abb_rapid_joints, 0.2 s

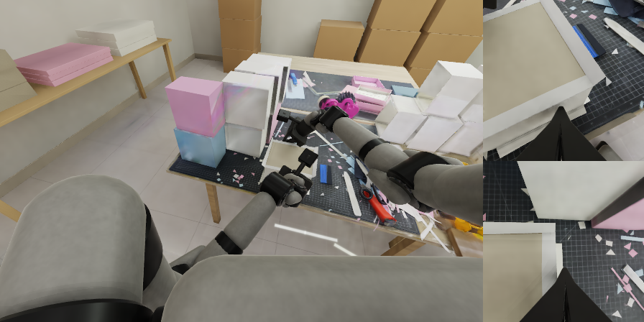R joints -37 15 -23 -61 -18 20 -60, 676 -114 95, 29 48 -83, 93 -34 13, 0. L joints 5 5 -45 -114 -5 57 3, 482 -132 82, 61 -47 -64, -65 -75 -8, 0. Torso joints 703. Base. Camera 63 60 604, 70 0 -72, 1 -100 0
T_ROB_R: MoveAbsJ [-36.9,14.6,-23.2,-61.3,-17.5,19.8,-60.1], vmax, fine, tool0;
T_ROB_R: g_MoveTo 0.0;
T_ROB_L: MoveAbsJ [5.5,5.1,-45.4,-114.0,-5.4,56.8,2.8], vmax, fine, tool0;
T_ROB_L: g_MoveTo 0.0;
Set_torso [703.3];
Set_base [0.0,0.0,0.0];

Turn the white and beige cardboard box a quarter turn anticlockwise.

T_ROB_R: MoveAbsJ [-36.9,14.6,-24.2,-61.7,-17.5,19.2,-61.1], vmax, fine, tool0;
T_ROB_L: MoveAbsJ [8.5,1.7,-45.4,-113.9,-10.6,57.8,2.3], vmax, fine, tool0;
